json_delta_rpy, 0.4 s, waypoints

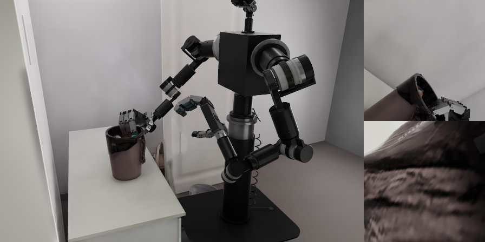R 510 -158 222, 1 70 -71, -96 -20 -21, 17, tips -112 -70 127, -102 -103 123, -69 -110 123, -48 -130 116. L 348 170 368, 70 -43 -57, 51 -25 82, 83, tips -109 53 139, -134 143 136, -111 166 136, -86 185 128. Base. Camera 787 1321 842, -31 -89 -34, -94 33 0

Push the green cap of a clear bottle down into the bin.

{"right": {"position": {"x": -1.0, "y": 0.6, "z": 1.1}, "grip": 0.14, "thumb": {"thumb_x": 0.4, "thumb_y": 0.1, "thumb_z": 0.1}, "index": {"index_x": 0.5, "index_y": 0.6, "index_z": 0.1}, "middle": {"middle_x": 0.8, "middle_y": 1.1, "middle_z": -0.7}, "ring": {"ring_x": 0.9, "ring_y": 1.3, "ring_z": -0.6}}, "left": {"position": {"x": -0.1, "y": 0.1, "z": 0.0}, "rotation": {"roll": 0.0, "pitch": 0.1, "yaw": 0.0}, "thumb": {"thumb_x": 0.2, "thumb_y": 0.7, "thumb_z": -0.3}, "middle": {"middle_x": 0.6, "middle_y": -0.7, "middle_z": 0.1}, "ring": {"ring_x": 0.4, "ring_y": -0.5, "ring_z": 0.1}}}
